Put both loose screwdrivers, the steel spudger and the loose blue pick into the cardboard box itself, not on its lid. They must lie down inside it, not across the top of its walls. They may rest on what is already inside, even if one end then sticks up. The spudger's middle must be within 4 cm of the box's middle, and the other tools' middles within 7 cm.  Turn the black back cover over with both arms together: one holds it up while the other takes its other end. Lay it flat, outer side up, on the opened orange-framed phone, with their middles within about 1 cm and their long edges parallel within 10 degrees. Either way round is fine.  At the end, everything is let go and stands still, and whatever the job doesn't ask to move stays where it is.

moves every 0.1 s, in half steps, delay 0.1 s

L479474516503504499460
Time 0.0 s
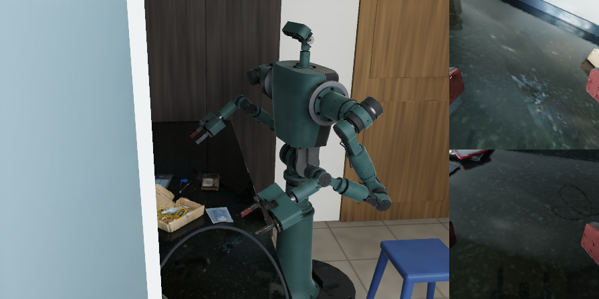C521 R464690793425560472466501594086e569690844 L521692588415539466454473585086e639695644

R500496496 L463454535508510496460
R500496496 L455440541507512498460
R501496496 L455440541505512498464
R501496496 L451440546503514497477
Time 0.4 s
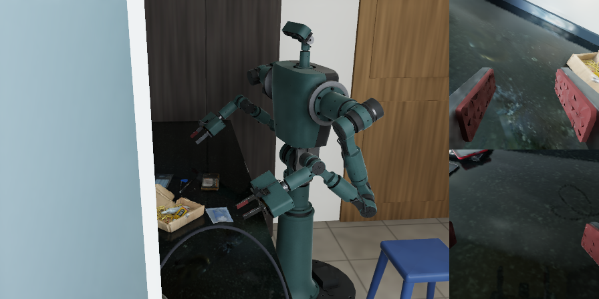C521 R464690793425560472466501594086e569690844 L513682595413542473459471587033e625699639

R499496497 L449440551502516494491
L445440554497518490500
L444438554494518487500
L446434552492518486500
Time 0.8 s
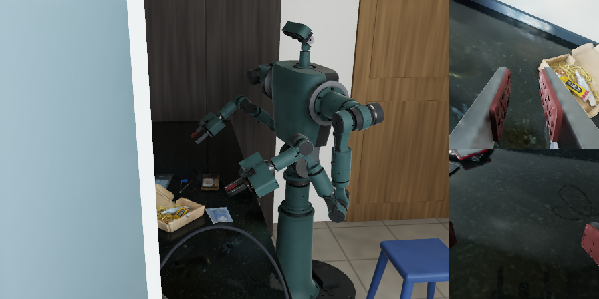C521 R464690793425560472466501594086e569690844 L502669605413547483468474591018e598699631

L449430551490518488500
L459426542489514489500
L466424534490512492500
L482456519495506496500
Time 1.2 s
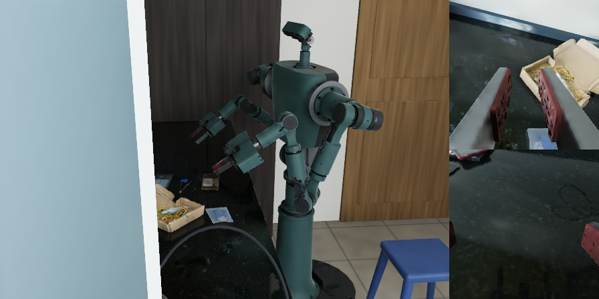C521 R464690793425560472466501594086e569690844 L492653616416554489478485596018e568688625

L495488507
L501506503
L501506503
L501506503
L501506503
L502504501
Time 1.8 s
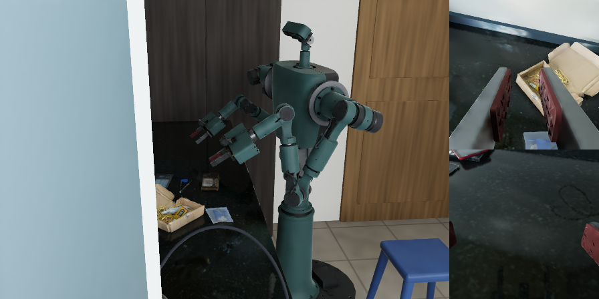C521 R464690793425560472466501594086e569690844 L491650616416554489478486597018e562683625

hold
L496502505500502500500e497498501
L488500515497506497500e494496500
L474502529493510495500e487490500
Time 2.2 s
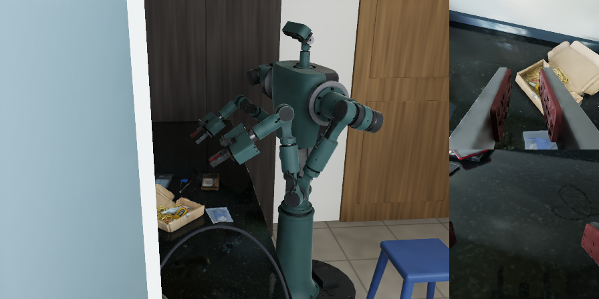C521 R464690793425560472466501594086e569690844 L491651617417555490479486597018e562683625

L460502543489516494500e483486500
L453506557486522493500e478482500
L447508568483526489500e473478498
L442516576482528487500e468472499
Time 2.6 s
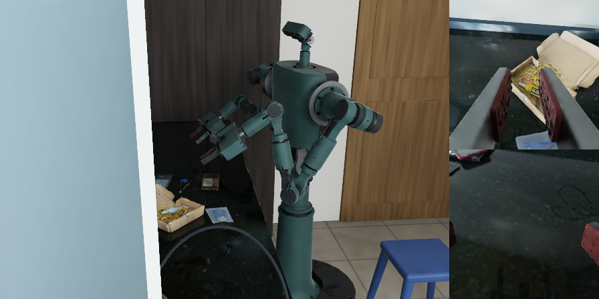C521 R464690793425560472466501594086e569690844 L482653627419559496491495599018e558680625

L439522584480530486500e466470500
L441530589480532484500e465466502
L445538589482534480500e463462501
L450544588481534478500e461456500
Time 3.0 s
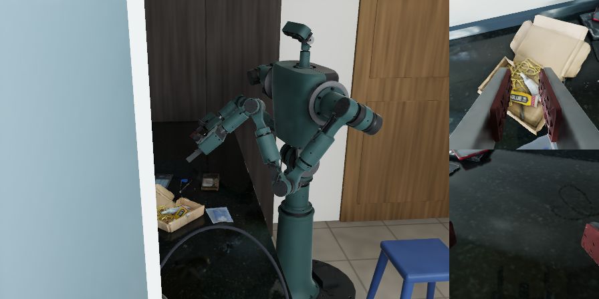C521 R464690793425560472466501594086e569690844 L468660647429570506518511598018e550672625

L456550584481532478500e461454502
L463558576483530477500e463452503
L469562565484528475500e464450504
L475564555486524474500e466448506
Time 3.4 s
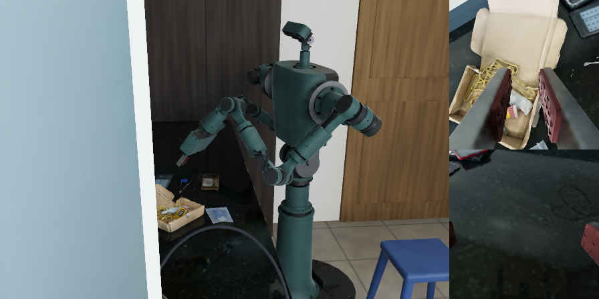C521 R464690793425560472466501594086e569690844 L460671662443581510540517590018e543664625

L482564542489520472500e468446505
L489562530489516472500e470446506
L493556519491512473500e472446507
L495550509494510476500e476448506
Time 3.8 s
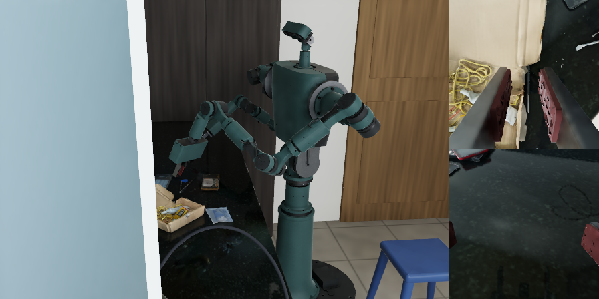C521 R464690793425560472466501594086e569690844 L457685670462592509555515582018e537653627

L498544499496506477500e479452505
L498538493497502480500e482454508
L498530489498498482500e485456507
L499526485499496485500e487460506
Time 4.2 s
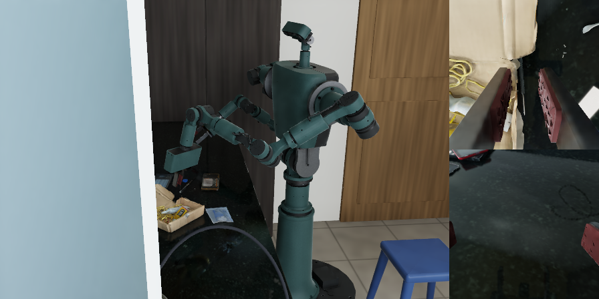C521 R464690793425560472466501594086e569690844 L456695670478597507560507580018e533643628

L499520485500496487500e490464505
L499514485500496489500e492470505
L499508487501496492500e493476506
L499504491501496496500e497484503
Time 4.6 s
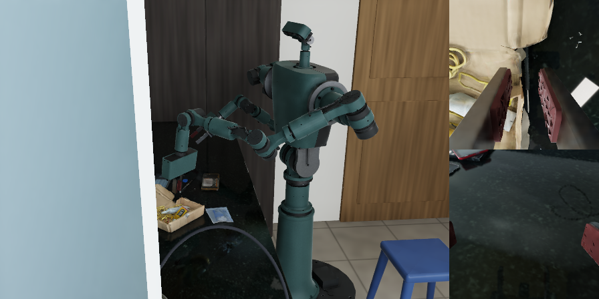C521 R464690793425560472466501594086e569690844 L456700666488599507557501582018e530636629

L498502493e497490501
Le499494504
hold
hold
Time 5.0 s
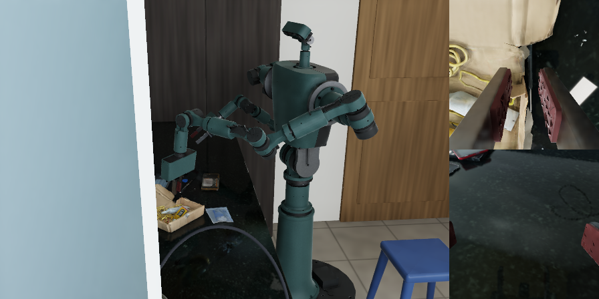C521 R464690793425560472466501594086e569690844 L456700665488599507557501582018e530634629

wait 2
L501502503499500497500
L503504503
L504504506
L505506504500498500500e507528515
L503506503e507528520
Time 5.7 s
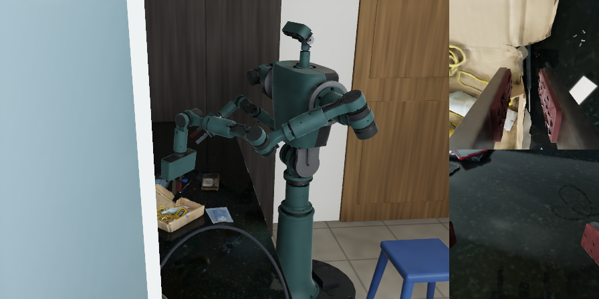C521 R464690793425560472466501594086e569690844 L456700666489599506556501583018e530634630

L506508507
L504506506501498498500
L503506503
L505504504
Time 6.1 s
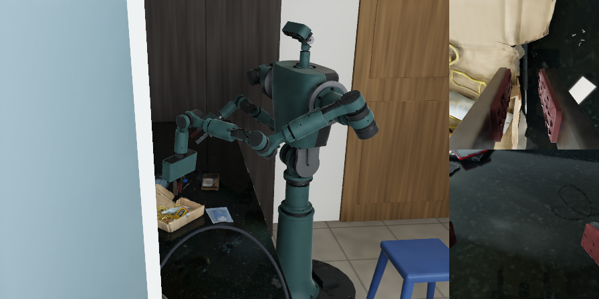C521 R464690793425560472466501594086e569690844 L457701666489599506556501583018e531638633

L505504504498498499500e504514512
L501506503e505514515
L501508503
L500508500
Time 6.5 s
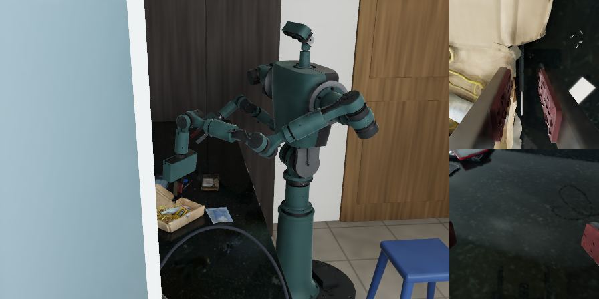C521 R464690793425560472466501594086e569690844 L457702667489599506554501584018e531640634

L500508500
L502506501
L502506501
L500508500
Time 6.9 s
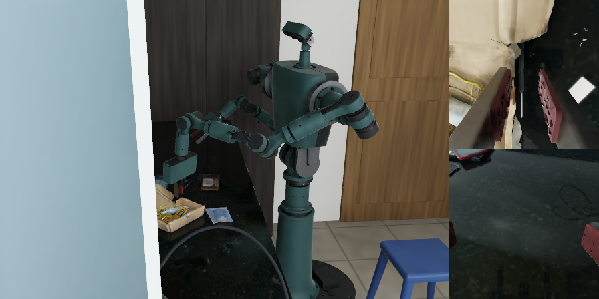C521 R464690793425560472466501594086e569690844 L458703667490599506554501584018e532640635

L500508500
L501508498
L500506500
L500506500
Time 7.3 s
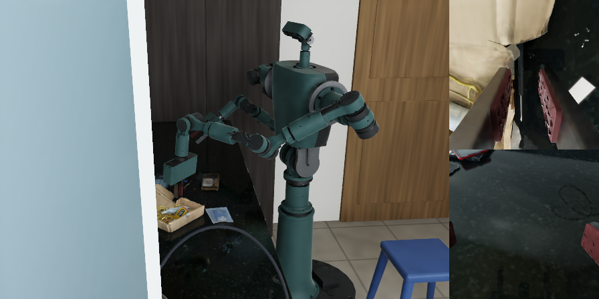C521 R464690793425560472466501594086e569690844 L458705667490599506554501584018e532641635

L500508500
L500508500
L502508501
L502506501
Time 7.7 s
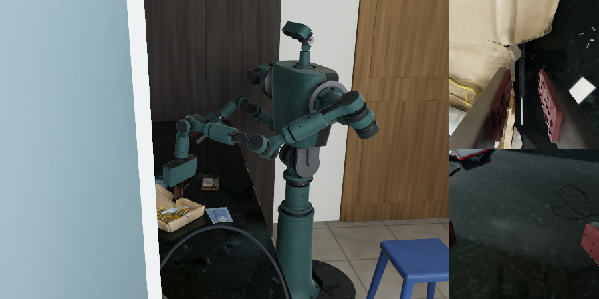C521 R464690793425560472466501594086e569690844 L458706667490599506554501584018e532641635

L500506500
L500506500
L500506500
L500508500
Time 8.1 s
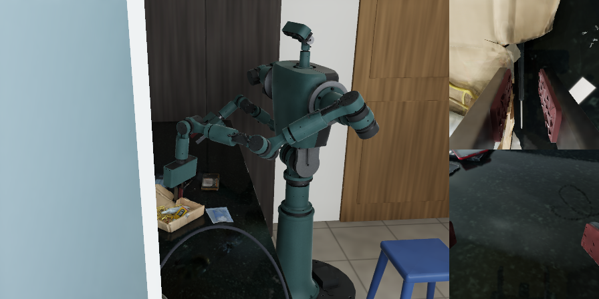C521 R464690793425560472466501594086e569690844 L458707667490599506554501584018e532642635

L500506500
L500504500
L500504500
hold
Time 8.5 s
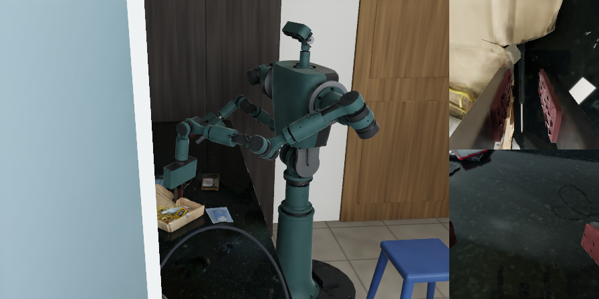C521 R464690793425560472466501594086e569690844 L458709667490599506554501584018e532642635

L502504501
hold
L500504500
hold
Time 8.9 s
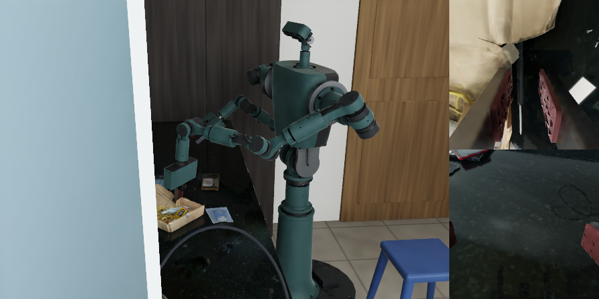C521 R464690793425560472466501594086e569690844 L458709667490599506554501584018e532642635

L500504500
hold
L500502500
L500504500
